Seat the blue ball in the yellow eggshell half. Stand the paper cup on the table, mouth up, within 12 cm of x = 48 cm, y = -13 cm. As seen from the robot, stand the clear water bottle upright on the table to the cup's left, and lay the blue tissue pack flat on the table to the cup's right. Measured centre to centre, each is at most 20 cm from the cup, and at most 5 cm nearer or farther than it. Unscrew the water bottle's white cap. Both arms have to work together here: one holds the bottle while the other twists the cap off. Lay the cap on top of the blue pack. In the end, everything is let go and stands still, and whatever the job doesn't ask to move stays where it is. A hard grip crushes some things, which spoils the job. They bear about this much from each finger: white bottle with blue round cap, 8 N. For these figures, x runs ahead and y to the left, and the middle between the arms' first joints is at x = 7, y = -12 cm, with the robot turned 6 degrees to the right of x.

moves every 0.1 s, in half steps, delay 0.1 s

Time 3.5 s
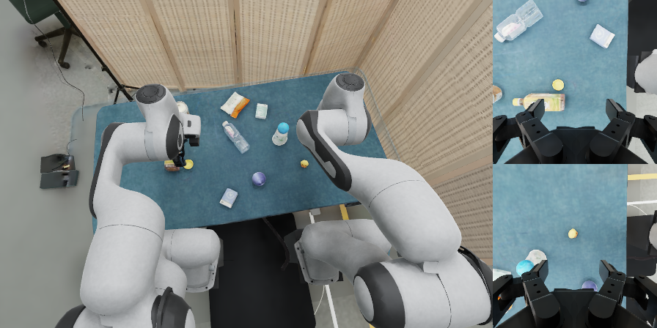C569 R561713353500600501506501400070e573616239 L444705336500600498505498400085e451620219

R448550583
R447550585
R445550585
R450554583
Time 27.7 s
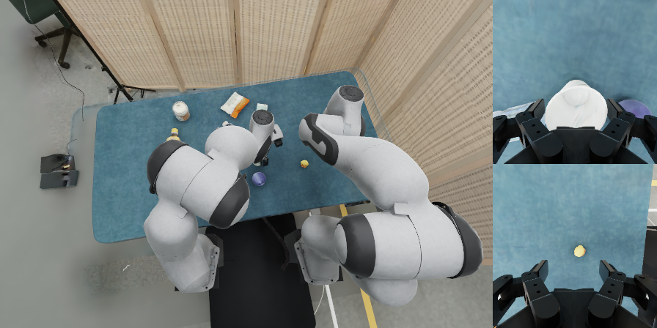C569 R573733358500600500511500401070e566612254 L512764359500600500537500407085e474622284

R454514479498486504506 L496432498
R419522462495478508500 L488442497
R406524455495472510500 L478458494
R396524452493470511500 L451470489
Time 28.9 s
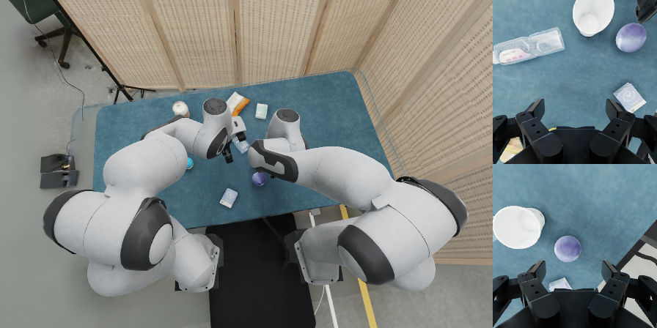C569 R516746333486597481566495425076e565612261 L473740352500600500537500407085e439613260

R398528456493470509500 L397480482
R400532456493472509500 L399480482
R400536458493472511500 L401478480
R414544459493472511500 L421480484
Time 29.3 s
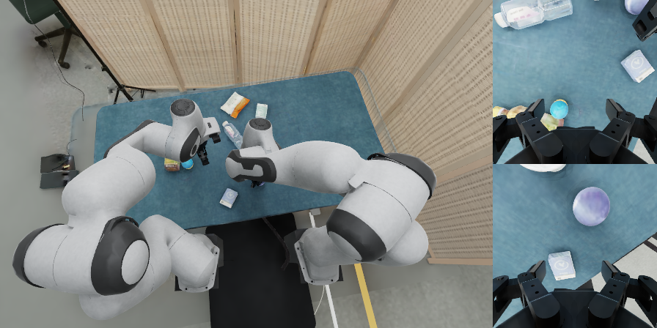C569 R494753323484595473582497442076e559614273 L451736348500600500537500407085e430614248

R427548463493474509500 L437482488
R458546474495484506500 L472494495
R479540484500492504500 L492498499
R498520496 L506502501
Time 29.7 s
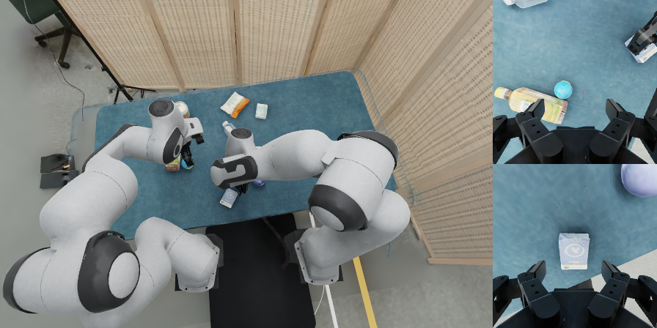C569 R481763316484593466590500456076e552618286 L440733346500600500537500407085e427616241

R498504498
R500494500
hold
hold
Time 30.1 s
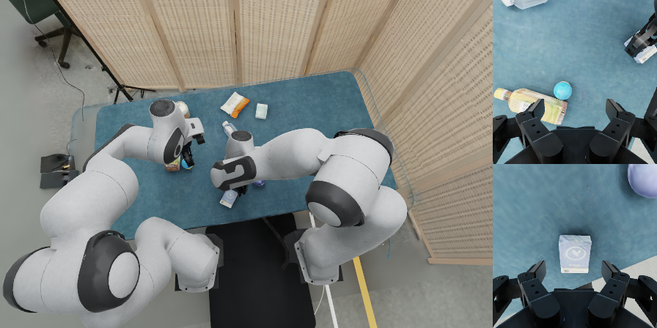C569 R481764315483593467590501456076e551619288 L441733346500600500537500407085e427616241

hold
hold
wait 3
R499514494
R495530489498502500500
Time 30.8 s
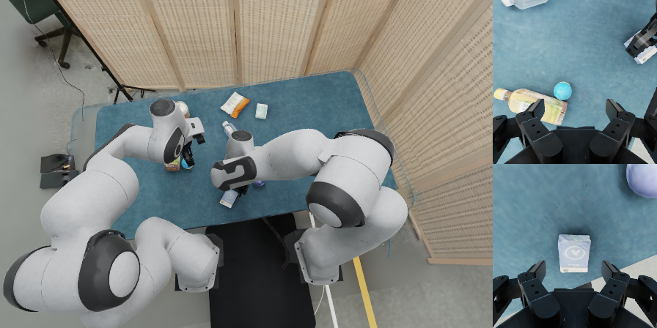C569 R481764315483593467590500457076e551619288 L441733346500600500537500407085e427616242

R495526493
R494522497
R494514497
R495522491
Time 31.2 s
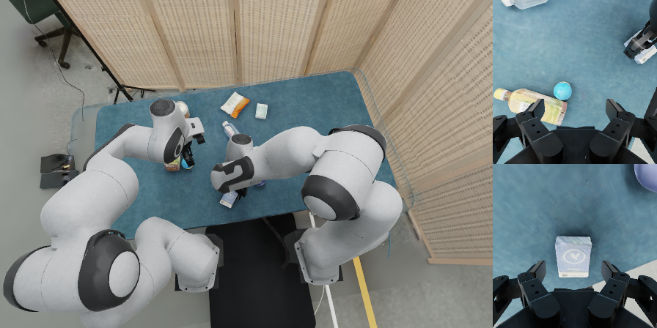C569 R481769313483592466590500456076e549621291 L441733346500600500537500407085e427616242

R495522493
R496516498
R496514498
R494516495
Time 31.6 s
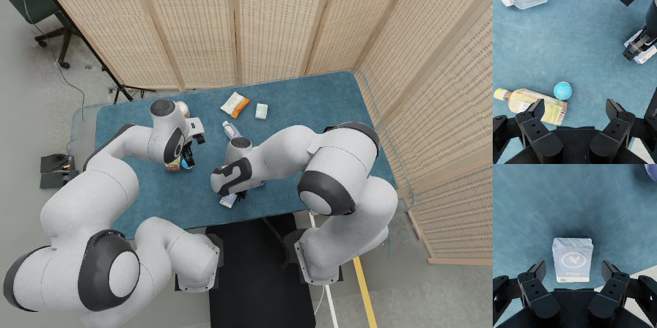C569 R480772312483593466590500456076e547622294 L441733346500600500537500407085e427616242

R494516495
R494510497
R496504502
R496502502
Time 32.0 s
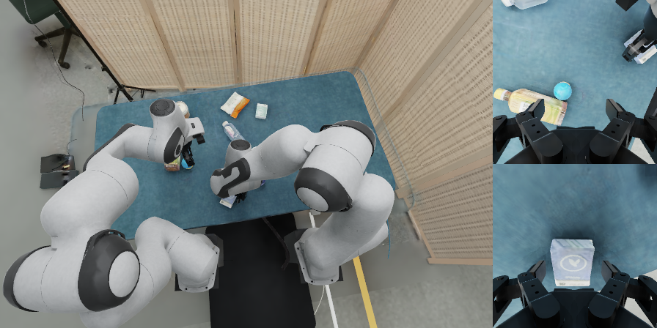C569 R480775311483593466590500456076e546623295 L441733346500600500537500407085e427616242

hold
hold
hold
hold
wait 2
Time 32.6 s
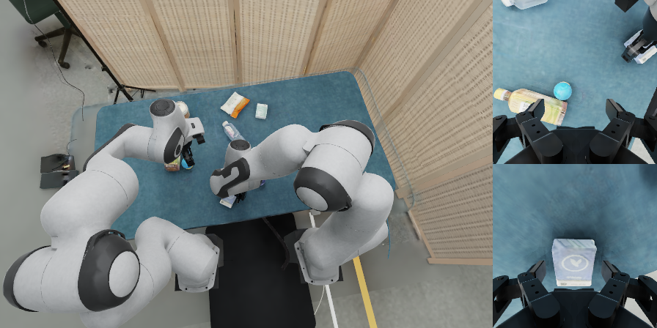C569 R479775311483593466590500456076e546624296 L441733346500600500537500407085e427616242

R500500500502500500460
R500500500502500500460
R502500498500500498460
R502498500500500498460
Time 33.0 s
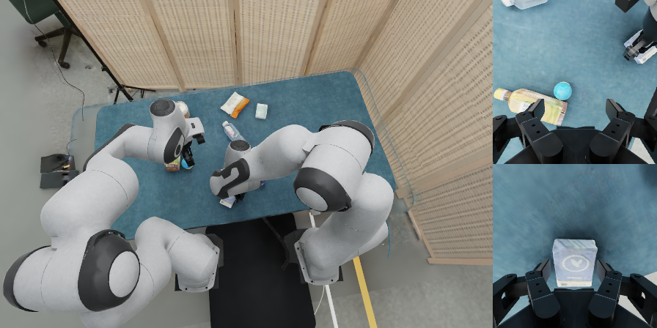C569 R479775311483593467590500456059e546624295 L441733346500600500537500407085e427616242

R500498502500500500460
R500498500500500500460
R502478498500500500460
R502456500500500500460
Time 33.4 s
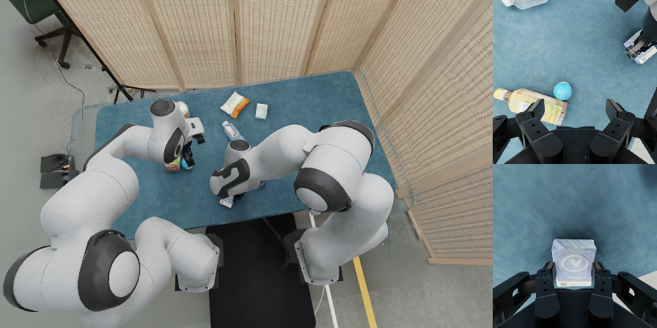C569 R479774311484593467590500456044e547623294 L441733346500600500537500407085e427615242

R509420507500500500460 L516510522498478502485
R517404512 L534518544496456502485
R536404526 L557530572489434505488
R547414533 L568532585487418505500
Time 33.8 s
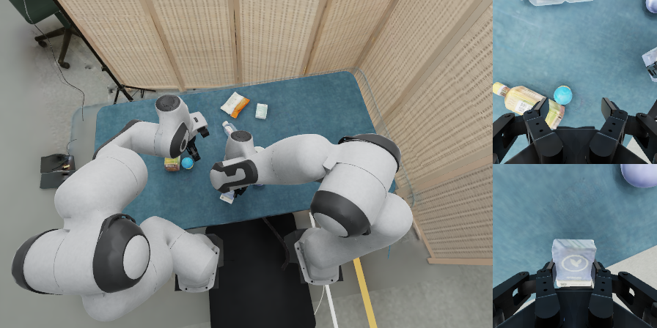C569 R482758314483593467590500456044e553616281 L445736352500600497558498419071e433614252

R566432549 L569530593487416505500
R575438558 L569528591490416503500
R584454567 L568526587488414503500
R584464568 L568528587488414503500
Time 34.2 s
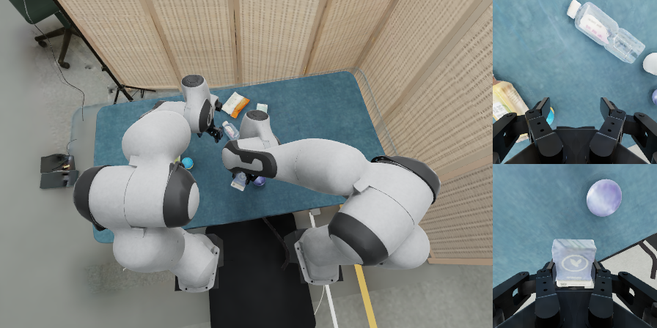C569 R495743325483593467590500456044e561613270 L460743371502599489596495472070e451616278

R588482571 L570534585488416503500
R588490571 L572538583488414503500
R588506571 L560542566488426501500
R586516571 L547542553490440501500
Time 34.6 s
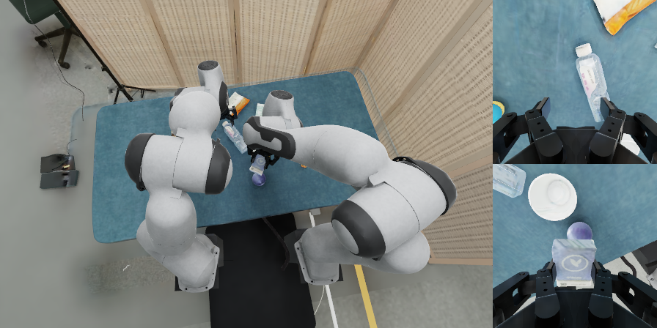C569 R514740340483593467590500455044e565613272 L474751389508598484593498536070e465625296

R584532570 L526540523494460499500
R580540568 L514536503496478500500
R570558561 L505518494498490500500
R565570557 L502504498
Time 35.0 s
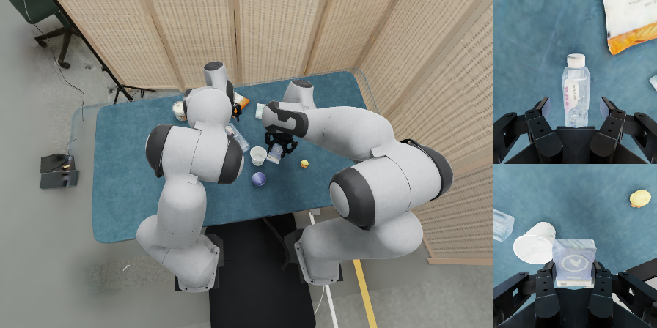C569 R532747354483593467590500456044e566615284 L479760393512598483581501559070e470632304

R548584543 L504494500
R537588536 L502496498
R518584520 L502498496
R509574511
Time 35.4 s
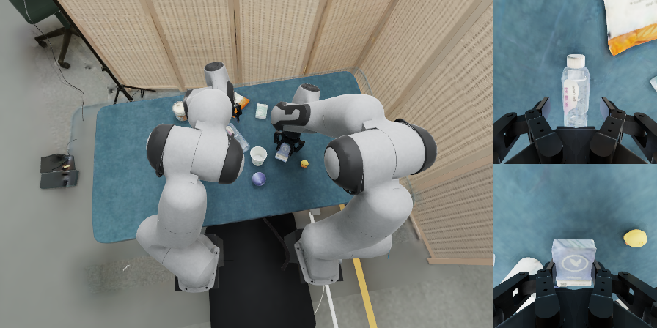C569 R542764362483593466590500456044e568621300 L479760393512598483580500559070e471632304

R502550504
R500534504
R500512504
R500504502
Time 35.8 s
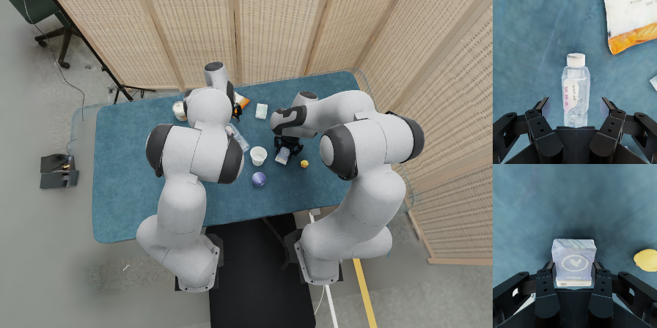C569 R542774363483593466590500456044e567626308 L479760393512598483580501559070e470632304

hold
hold
R500498502500498500526 L502520498
R500498502500498500526 L507538495
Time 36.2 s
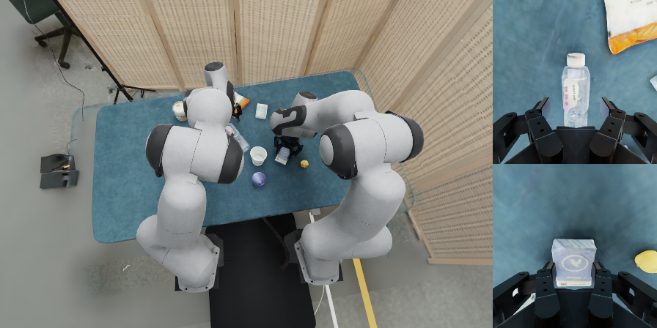C569 R542775363483593466590500456044e567626309 L480760393512598483580501559070e471633305

R500498500500500500526 L509562495
R500500498500500500519 L511568495
R500482500500500500511 L506550497
R500464500 L504530498
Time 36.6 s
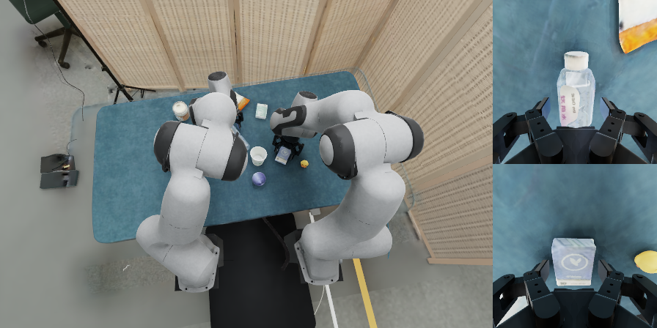C569 R542774363484593466590500456068e567625307 L481771391512598482580501559070e473636308

R500436500513500493500 L502510500
R502424500525500486500 L500504502
R501416494536498481500 L500504504
R501418494540500482500 L500502504
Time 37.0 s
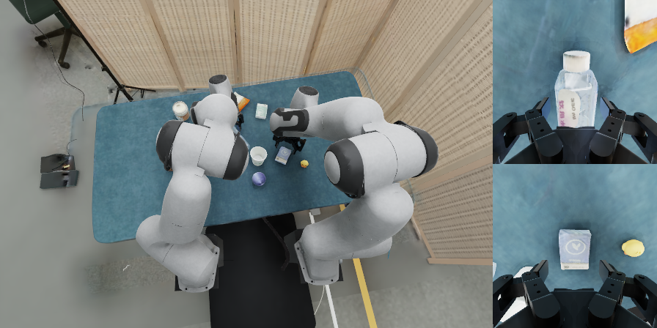C569 R542760364490597479590500457070e567619294 L481774391512598483580501560070e473638309

R504438498532500485500 L502502502
R504456496523500488500 L502502502
R502482502511500493500
R502496500
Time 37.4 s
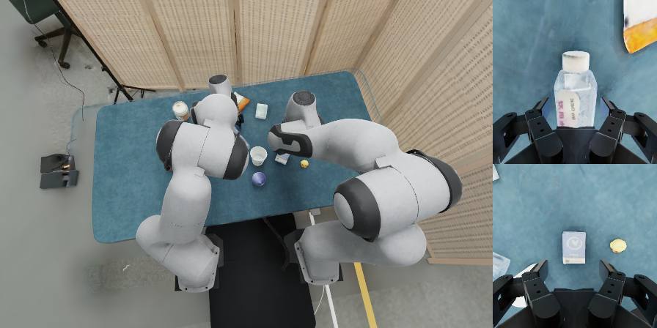C569 R542748364499600500590500457070e567613276 L482774391512598483580501559070e473638309

R502504498
hold
hold
hold
L500500500502500500460
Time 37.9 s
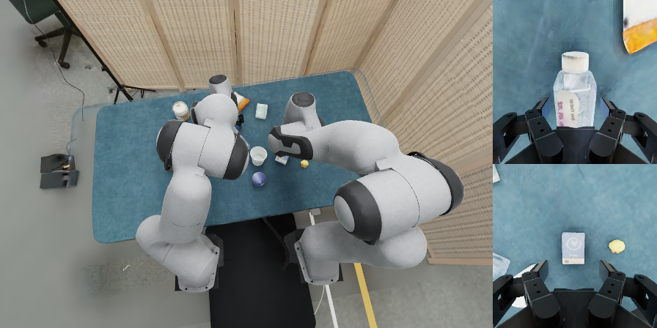C569 R543748364500600500590500457070e567613275 L482774391512598483580500559070e473638309

L500500500502500500460
L498500498500500500460
L498498500500500500460
L500496500500500500460
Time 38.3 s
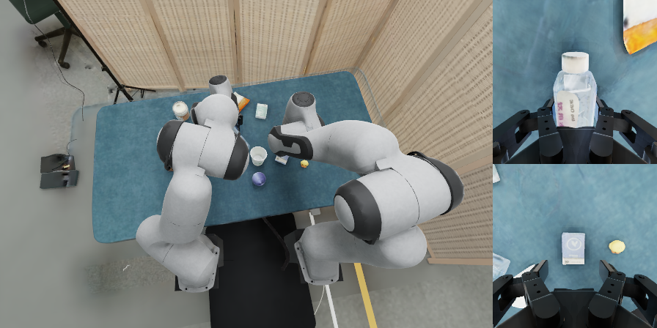C569 R543748364500600500590500457070e567613275 L481774391512598483580500559046e474638309

L500498500500500500460
L500480500502502498460
L500462500506506497460
L501448494523524488490
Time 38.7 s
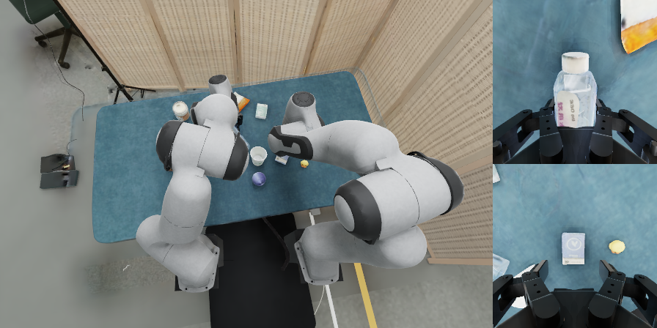C569 R543748364500600500590500457070e567613275 L482772391513598484581499558044e472636308

L499452486538538480490
L499460472547542474490
L497462468547544476490
L503466474540538478490
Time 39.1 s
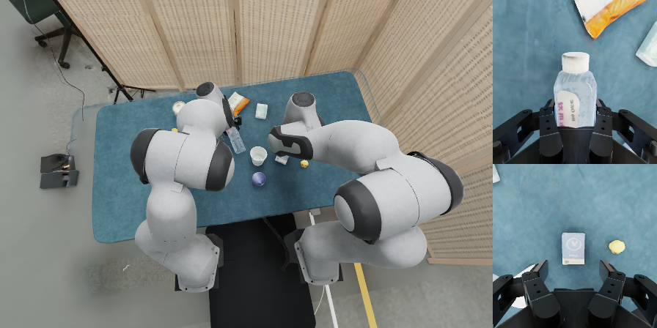C569 R543748364500600500590500457070e567613275 L482762388525597506592474529044e464626298

L506478480526524484490
L502480484525524486490
L503482488523522490490
L502476478528522485490
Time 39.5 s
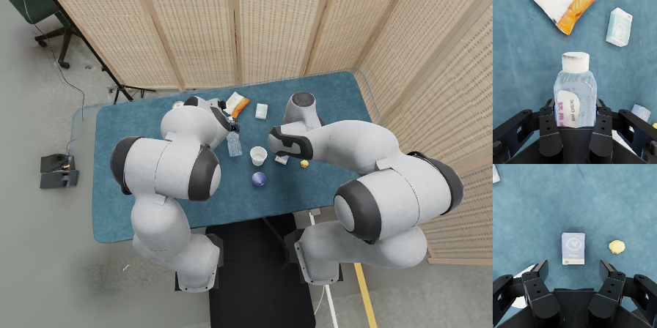C569 R543748364500600500590500457070e567613275 L482757384539590519592460502044e458621291

L500484482521520490490
L502480478528524485490
L502482484521522488490
R476490498500506500480 L501474474532528481490
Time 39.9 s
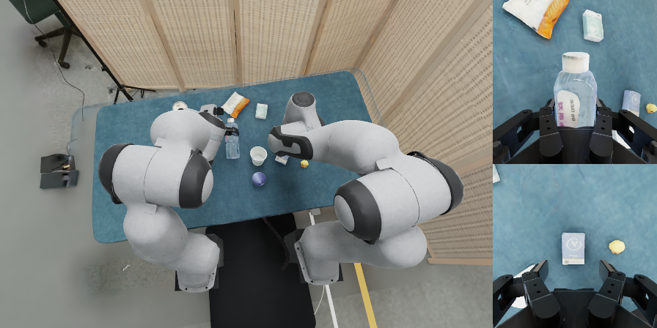C569 R543748364500600500590500457070e567613275 L483753380550582526586454479044e455618286

R452478493500512500480 L502470464540540480490
R421460484500518500484 L502468456549544473490
R412450479500522500493 L497472451547544474490
R408446479498522500500 L499476454545544476490
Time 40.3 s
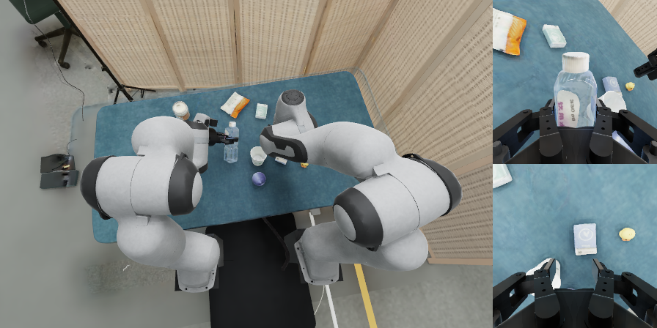C569 R531743362500600501585500448050e566613272 L483747372571564531567454441044e450616282

R408448479498522500500 L501476454545546476490
R407448481498522500500 L499482452545546476490
R408448479500522500500 L497490451545544476490
R407448481500524500500 L499502454543544476490
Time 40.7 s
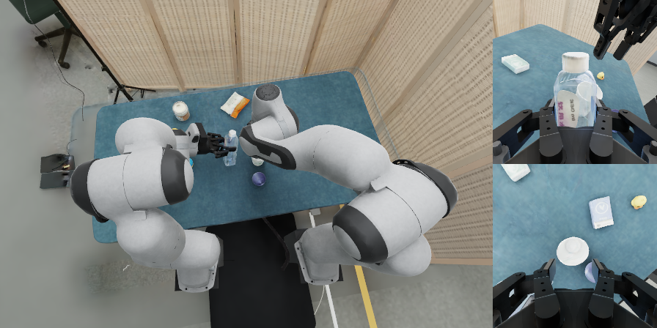C569 R512732359500600500576500435050e564612268 L484743361589541521534472410044e445618285

R407448481498524500500 L500510458540542478490
R407454481498522500500 L499526474532536481490
R407462483498520500500 L499532488528530485490
R427482485500516498500 L498532500515516491490
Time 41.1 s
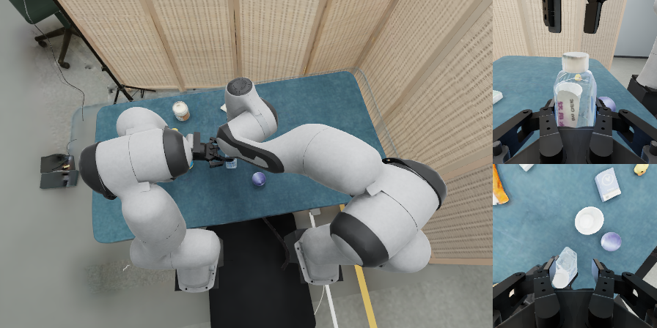C569 R492721355499600500563501423050e562613269 L484746353597524503504497400044e442624298

R445496489500512498500 L500528502502504496490
R475518493500508500500 L500512498
R488530497500506500500
R500522500
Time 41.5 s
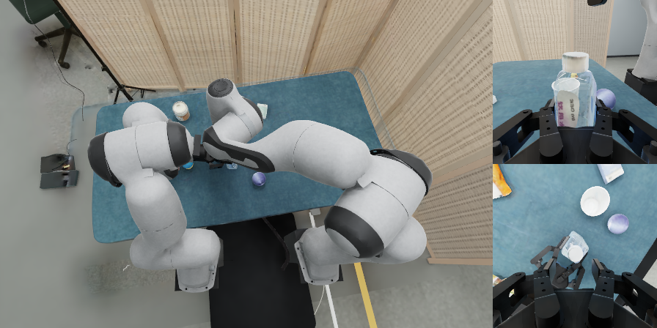C569 R482722353500600500557500418050e559614273 L484751353598521499499500400044e441630306

R498506498
R498494498
R500496496
R500500496
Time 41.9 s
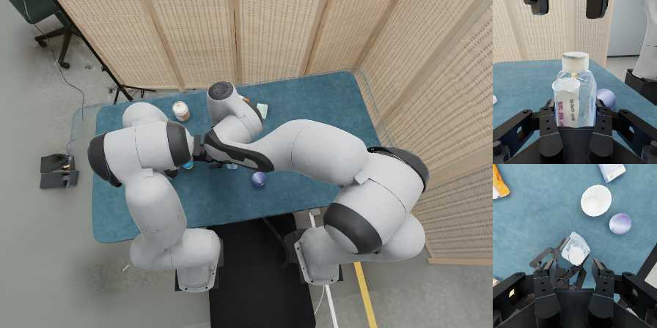C569 R482723353500600501556501417050e559614274 L484751353598521499499500400044e441630306

R498500496
hold
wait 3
R504514498
R506528499
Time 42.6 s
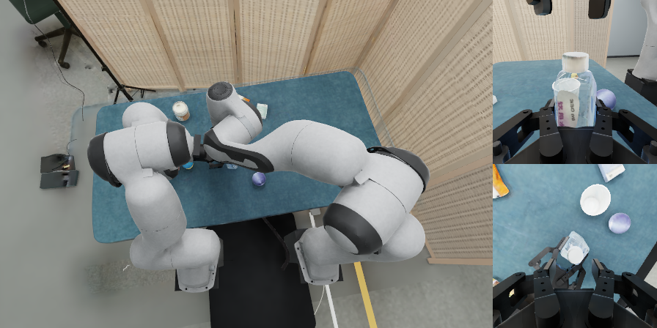C569 R482724353500600500556500417050e559614275 L484751353598521499499500400044e441630306

R504536500
R500530504
R498520504
R498516502
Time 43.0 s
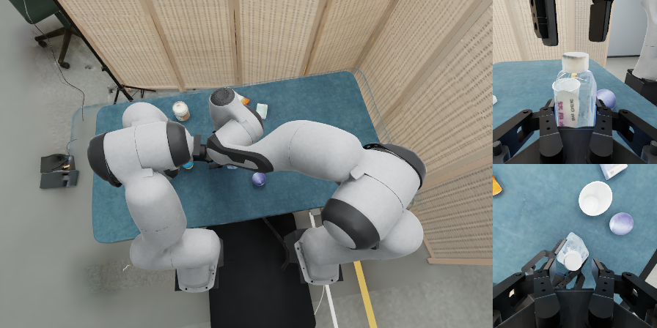C569 R483730352500600500556500417050e558614277 L484751353598521499499500400044e441630306

R498514502
R498514502
R498514502
R498516502
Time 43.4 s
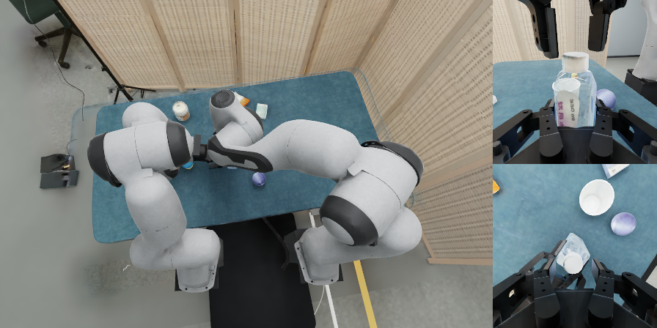C569 R483732352500600500556500417050e558615278 L484751353598521499499500400044e441630306

R498512502
R498506502
hold
R498502502500500500460
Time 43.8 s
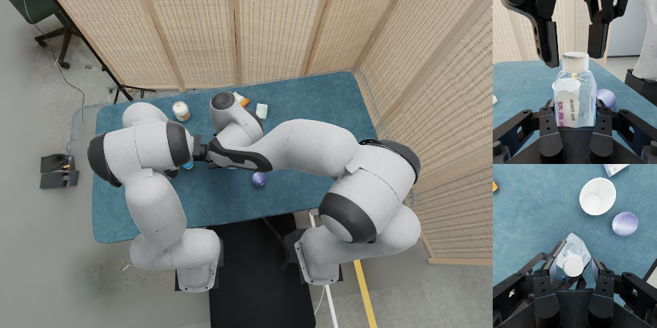C569 R483734352500600500556500417050e557615279 L484751353598521499499500400044e441630306

R498502502500500500460
R498502502500500500460
R500502502500500500462
R500502500500500500471
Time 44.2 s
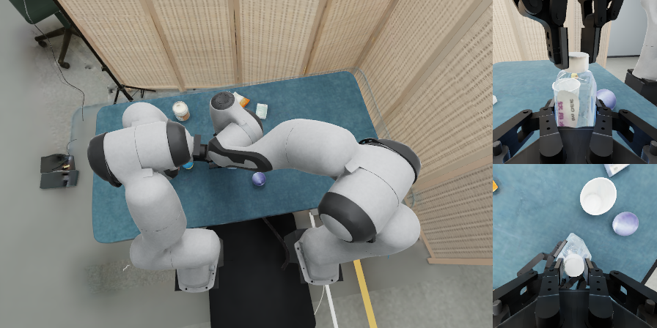C569 R482734353500600500556500417028e557615280 L484751353598521499499500400044e441630306

R500502500500500500473
R500502500500500500473
R500502500500500500473
R500500500500452500490
R500500500500406500490
R500500500498398500490
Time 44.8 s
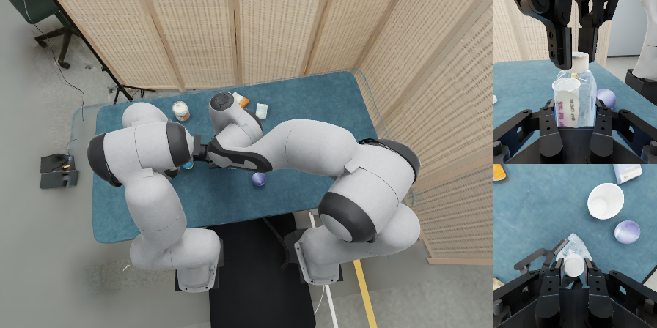C569 R482734353500600501575500433027e557615280 L484751353598521499499500400044e441630306

R502500500498438500490
R502498500498436502490
R500498500500404500490
R500498500498398502490
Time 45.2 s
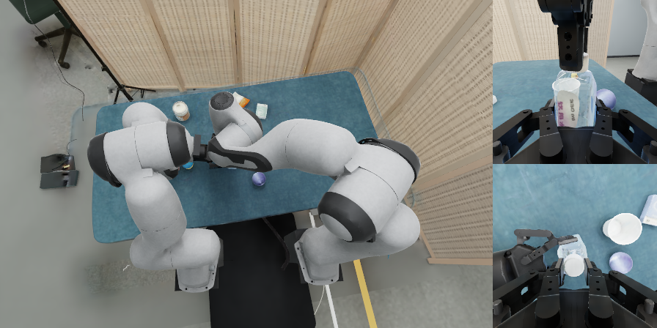C569 R482734353500600500599500489027e557615280 L484751353598521499499500400044e441630306

R500498500500438502490
R500498500498434502490
R502498498500404500490
R502500498498400500490
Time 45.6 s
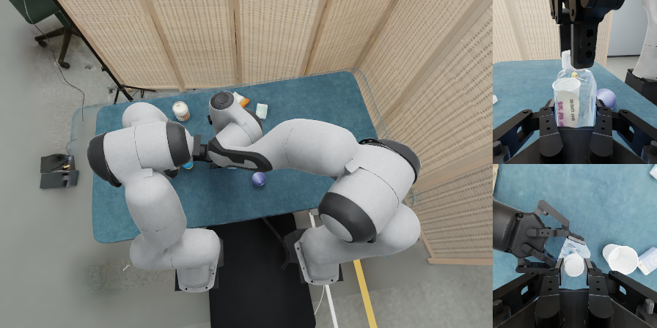C569 R482734353500600500588500548027e557615279 L483751353598521500499500400044e441630306

R502504498498438500490
R502506498498436500490
R502506498500404500490
R502506500498400502490
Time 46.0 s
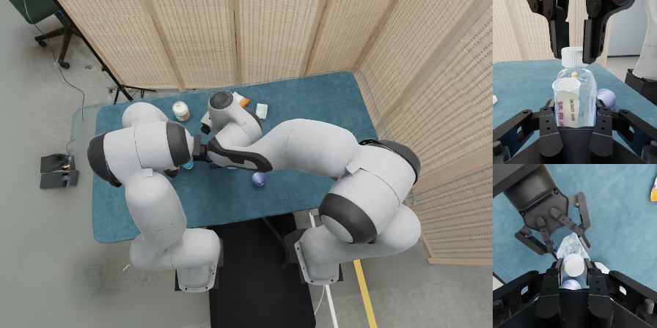C569 R482733353501600500543499590027e557615279 L484751353598521499499500400044e441630306

R502506500498438502490
R502506500498436502490
R502506498500404500490
R502506498500400502490
